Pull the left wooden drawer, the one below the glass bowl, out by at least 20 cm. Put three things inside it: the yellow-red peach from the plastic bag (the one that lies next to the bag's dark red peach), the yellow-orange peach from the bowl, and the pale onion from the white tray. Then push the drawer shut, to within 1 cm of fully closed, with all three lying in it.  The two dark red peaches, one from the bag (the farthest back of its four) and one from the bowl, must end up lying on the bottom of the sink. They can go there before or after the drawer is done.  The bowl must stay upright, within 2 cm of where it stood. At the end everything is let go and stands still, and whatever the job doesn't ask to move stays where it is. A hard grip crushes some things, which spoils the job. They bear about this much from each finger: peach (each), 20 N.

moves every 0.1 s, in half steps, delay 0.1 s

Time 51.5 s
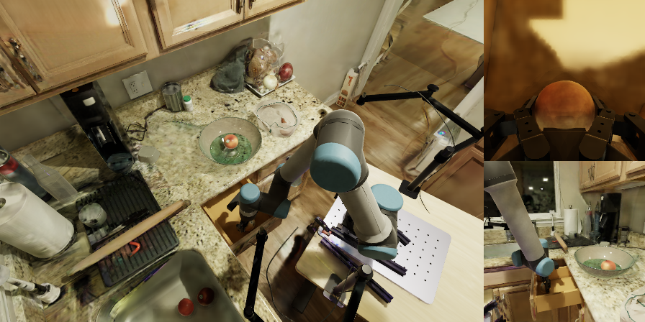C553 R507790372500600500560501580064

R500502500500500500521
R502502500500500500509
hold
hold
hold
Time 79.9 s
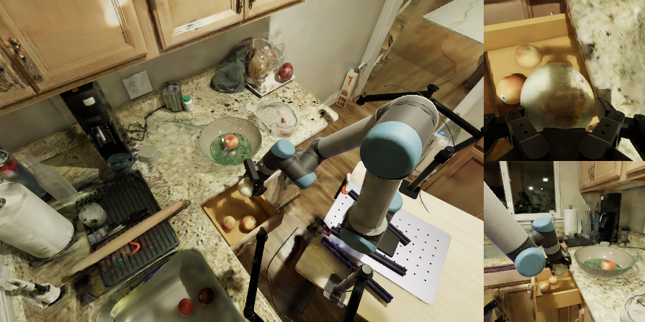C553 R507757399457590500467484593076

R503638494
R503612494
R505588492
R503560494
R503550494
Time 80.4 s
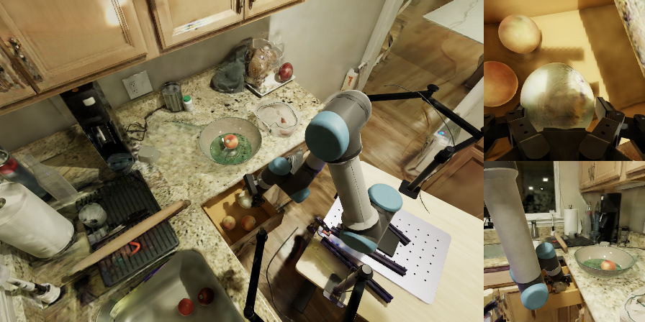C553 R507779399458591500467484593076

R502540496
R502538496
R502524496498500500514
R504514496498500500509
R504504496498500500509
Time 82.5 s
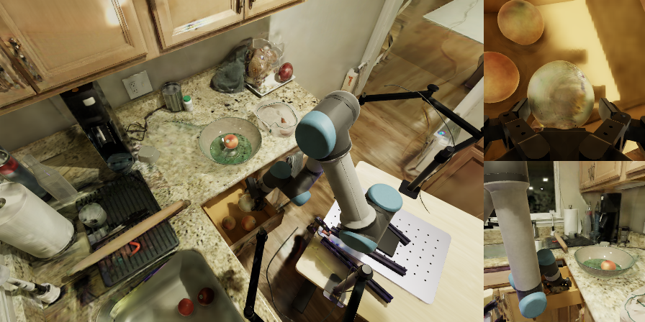C553 R510780398458591499467486593085

R503396460
R491414445
R496444426512496495483
R509460419523492490483
R529478391539488485460
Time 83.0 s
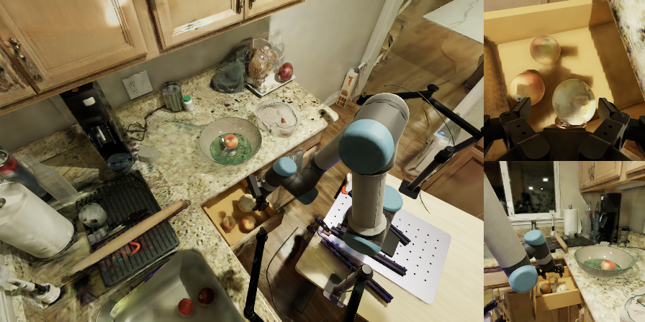C553 R510762385460592504465481592069

R540484372545486482471
R546494360549484482460
R545498366547484482463
R535518395539486485462
R525534420531490487475
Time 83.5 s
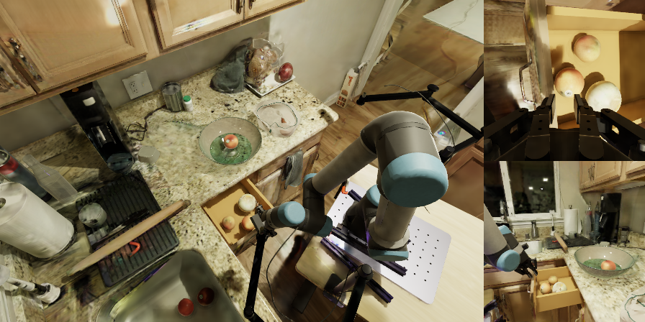C553 R520761356471590532451457576013

R512564455517494493487
R507582469508498497500
R501576490
R498554496
R496524502
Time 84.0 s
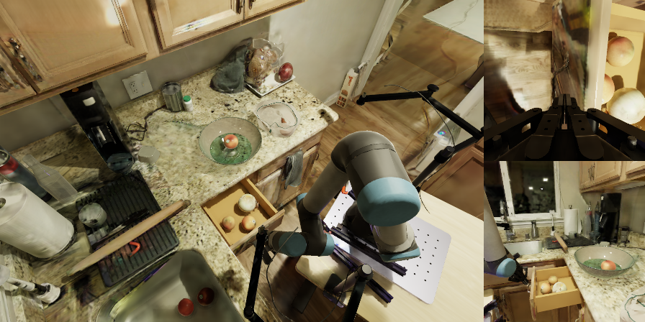C553 R522776350473589538447454571001

R496510502
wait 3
R494500504
R491500509
R486500519
R480500526
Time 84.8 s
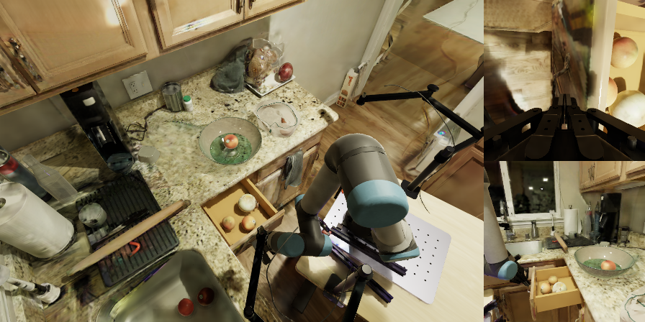C553 R520777351473588538447453571001

R469500541
R462500551
R448500571
R440500579
R430502594509500507499
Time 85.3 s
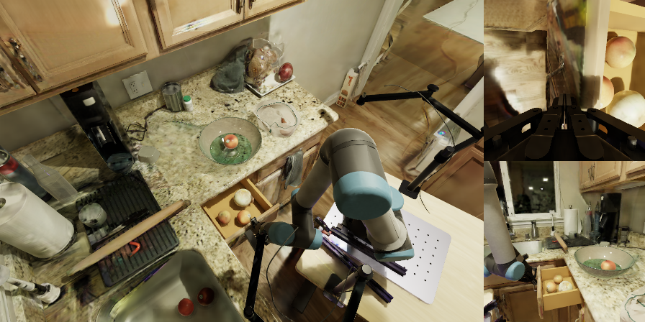C553 R511777364473588538447453571001

R424502601519500514499
R421504607530500522499
R421504607532500523499
R426504602530500524499
R432504596528500522499
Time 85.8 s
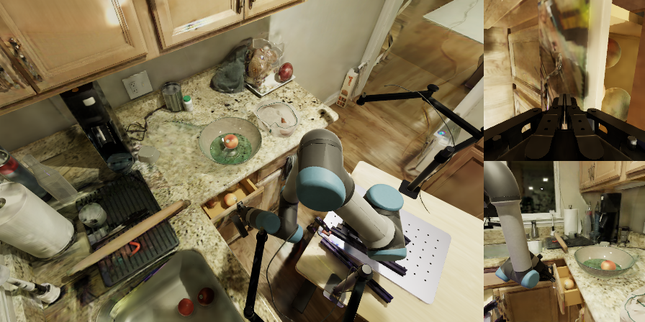C553 R494778387460575554455433560001

R443502581526500518499
R450502568521500516499
R464502551513500509499
R473502540504502506499
R484500525
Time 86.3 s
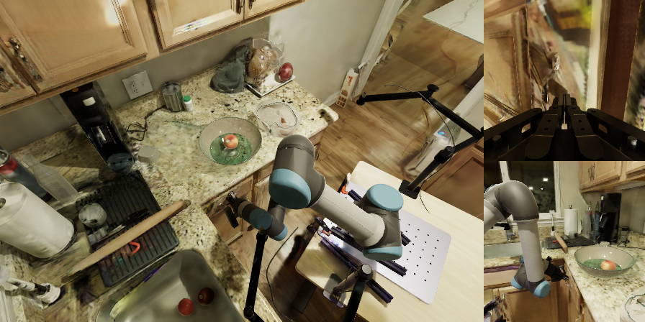C553 R484778401453562563463422550001

R487500517
R493500509
R497502506
hold
hold
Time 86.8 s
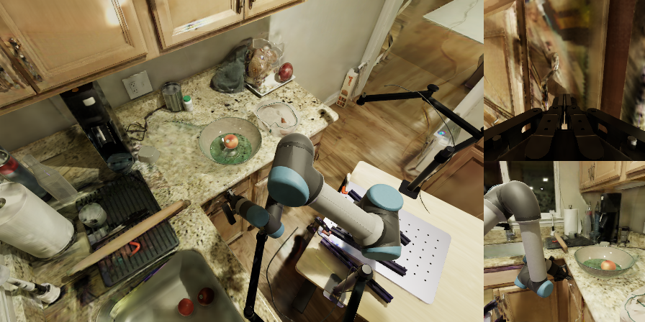C553 R482779403453562563464422550001

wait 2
R507490489500500498514
R516478477498500496505
R529464461496500496533
R532458455496500496522
R536454449496498496540
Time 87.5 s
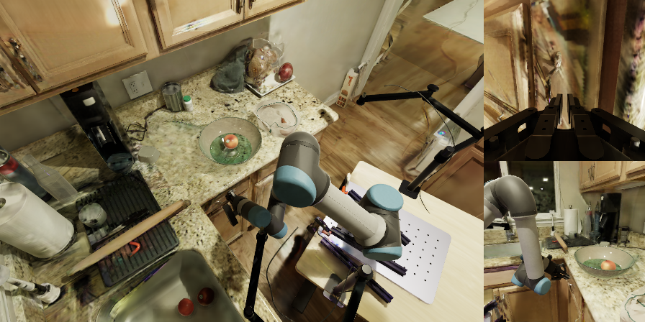C553 R486774398455564562462423552021

R536454449496498496540
R529464457496500498540
R521472468496500498540
R511484483498500498530
R505490492498500500518
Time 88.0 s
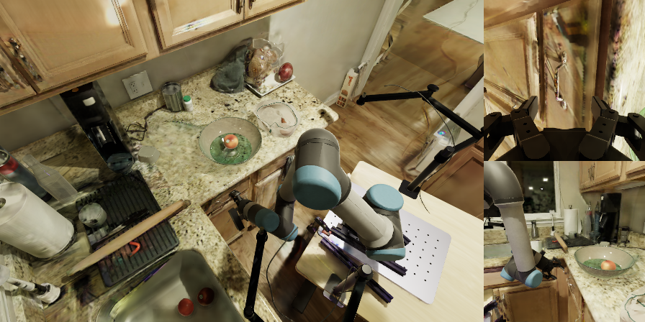C553 R492767390456567560460426554078

R500496496500500500506
R500496496
R500498496
R500498496
hold
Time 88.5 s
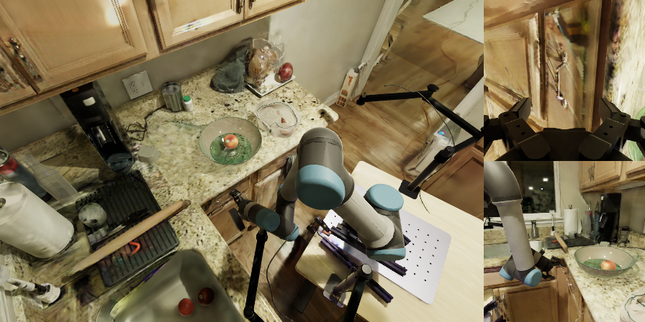C553 R492767390456567560460426554085

hold
hold
hold
hold
hold
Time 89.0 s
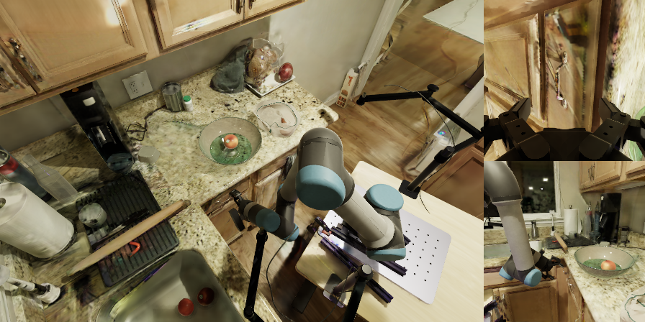C553 R492767390456567560460426554085

hold
hold
hold
hold
hold
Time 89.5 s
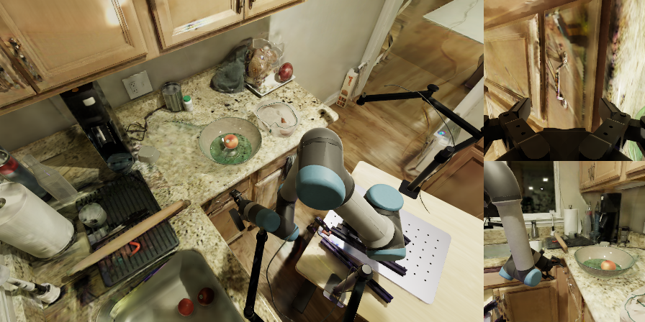C553 R492767389456567560460426554085

hold
hold
hold
hold
hold
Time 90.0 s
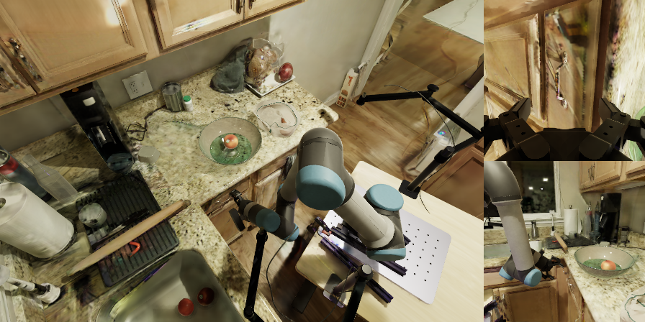C553 R492767389456567560460426554085

done
